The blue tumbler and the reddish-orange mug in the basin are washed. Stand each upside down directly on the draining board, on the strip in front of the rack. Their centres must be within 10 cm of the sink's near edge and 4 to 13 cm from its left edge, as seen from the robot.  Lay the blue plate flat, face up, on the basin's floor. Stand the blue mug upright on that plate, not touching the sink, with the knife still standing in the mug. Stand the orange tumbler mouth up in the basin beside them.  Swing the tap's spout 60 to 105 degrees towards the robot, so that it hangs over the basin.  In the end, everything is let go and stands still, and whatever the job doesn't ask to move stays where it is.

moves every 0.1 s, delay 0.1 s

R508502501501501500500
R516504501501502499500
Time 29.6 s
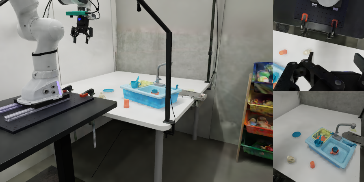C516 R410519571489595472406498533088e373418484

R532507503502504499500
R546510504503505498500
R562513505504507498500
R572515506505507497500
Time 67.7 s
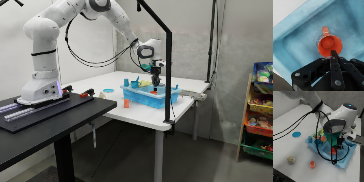C516 R533597580501600505480496598001e439465548

R496495493501489475540
R493505494502489476540
R491509495503490479540
R493505496502493486540
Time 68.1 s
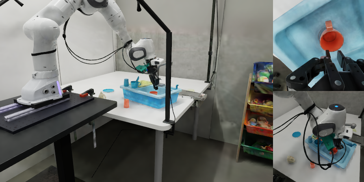C516 R534596580523597508470499596027e436459548

R497500496502496493540
R501495497501498497534
R503493499501499498524
R503493500501499499515
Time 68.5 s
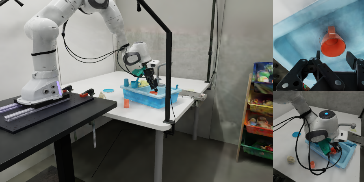C516 R532598579531595511466500594065e437459547

R501496501500500499505
hold
hold
hold
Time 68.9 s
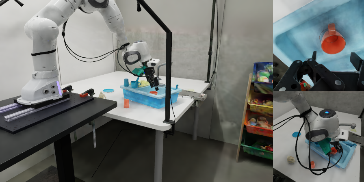C516 R532596579531594512466500594076e437458546

hold
hold
hold
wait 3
R501501498
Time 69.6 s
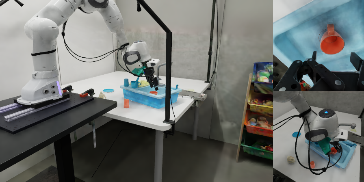C516 R532596579531594512465500594076e437458546

hold
hold
hold
hold
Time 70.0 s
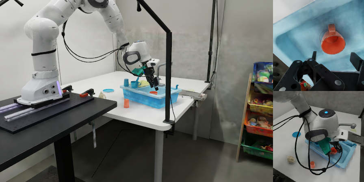C516 R532596579532594511466500594076e437458546

hold
R500508501500499500500
R498515501
R497523501500497500500
R497529502500496499500
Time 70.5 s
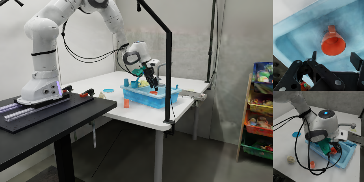C516 R531598579531594511466501594076e437459547

R498527502501496500500
R501524502501496500500
R504515502501497500500
R507507504502497499500
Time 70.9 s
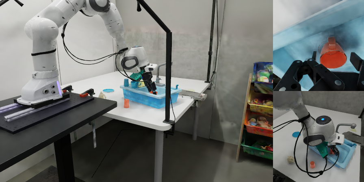C516 R529605578531594510465501594076e439462547

R508503505502497499500
R507502505502497500500
R507502504501497500460
R507502504501497500460
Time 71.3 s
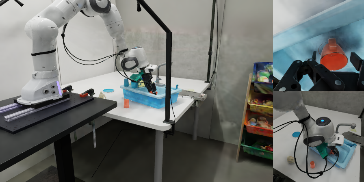C516 R529606578532594511464501593074e440463547

R506503504501498500460
R504503502501499500460
R501495501500499501460
R500487501500499501460
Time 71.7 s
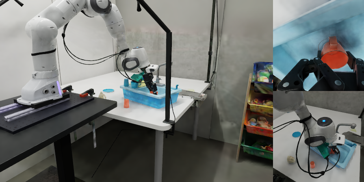C516 R531606579532594512463500593057e441464546

R498471501499501502460
R496455500498502504490
R491435500496506510490
R484421502495510514490
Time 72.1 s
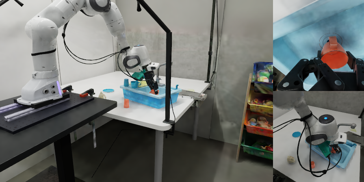C516 R533601579531594512463501593057e438461546

R470415506495513518490
R459416509495515520490
R444429512495516521490
R434442513494517521490
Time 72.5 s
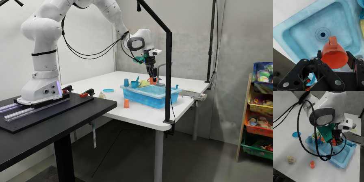C516 R527579583516599506472499596057e427448548

R426459515494517520490
R421471517495516518490
R418483518495514517490
R416491516496514516490
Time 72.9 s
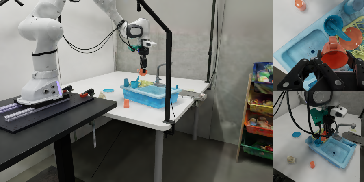C516 R509567591496600502485498599057e418441546

R415497515496513515490
R414500516497513515490
R413504519499513515490
R413506520500513514490
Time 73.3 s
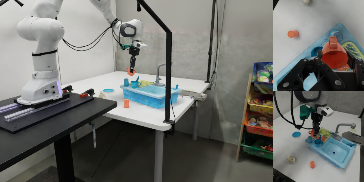C516 R487569598482598499495500600057e413438547

R414508520500513514490
R415510519500513514490
R416512519500512514490
R418513518500512514490
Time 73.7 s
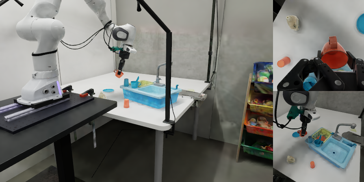C516 R465574606470595502503499600057e409437549

R420516518500512514490
R423519518500513513490
R426524518500513513490
R428529519500513513490e498509511
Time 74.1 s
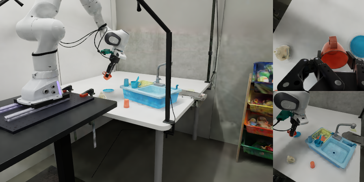C516 R442580614457590507512498599057e406438551

R431533518500514513490e502514515
R433536518500514514490
R441536516501515515490
R447536515502514516490
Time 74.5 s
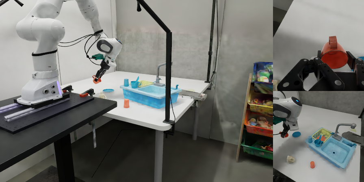C516 R420590621446583514523498597057e407443556

R457535513503514516490
R465534513504515517490
R475532511506515517490
R482531510507515518490
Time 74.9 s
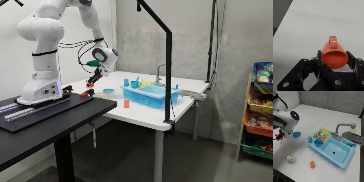C516 R406601625436573525535499594057e411451561

R490525507507514518490
R495521505506513517490
R498512504504509512490
R499505504502506507490
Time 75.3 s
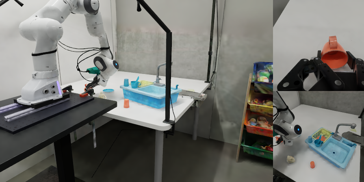C516 R402609626430560538547499588057e419460563

R497499504501503504490
R495495504500502503490
R494495503
R495496501
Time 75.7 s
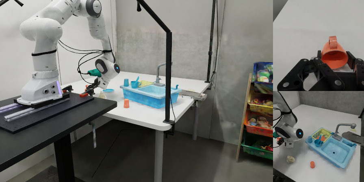C516 R403610628429556542549498587057e422464563

R497497499
R498498498
R498499497
R499499496
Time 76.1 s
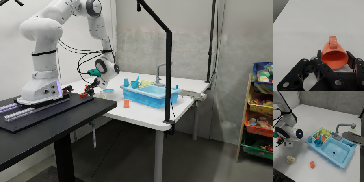C516 R402610628428555543550498587057e422464563

R499500496
R500500497
R500499498
hold
